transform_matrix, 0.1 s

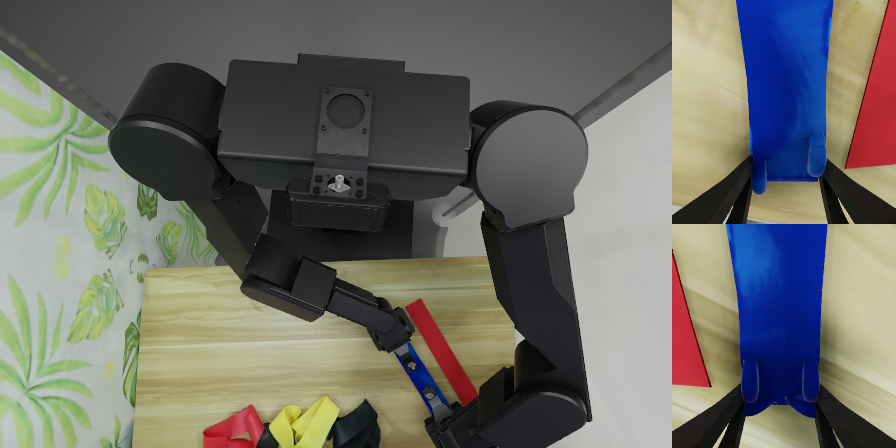R 359 150 21, -6 8 -100, 55 -83 -10, 48. L 567 300 24, -7 8 -99, -57 81 10, 48. Base. Camera 293 5 1028, -19 -2 -98, -8 100 0
right matrix: 0.830 0.554 -0.062 0.359 0.557 -0.827 0.076 0.150 -0.009 -0.098 -0.995 0.021; gripper: 0.048
left matrix: -0.818 -0.572 -0.065 0.567 -0.575 0.814 0.076 0.300 0.009 0.100 -0.995 0.024; gripper: 0.048
base: 0.000 0.000 0.000

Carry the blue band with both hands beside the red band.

right matrix: 0.840 0.540 -0.060 0.354 0.543 -0.836 0.077 0.151 -0.009 -0.097 -0.995 0.019; gripper: 0.005
left matrix: -0.828 -0.557 -0.065 0.568 -0.560 0.825 0.078 0.300 0.010 0.101 -0.995 0.023; gripper: 0.005
base: 0.000 0.000 -0.001
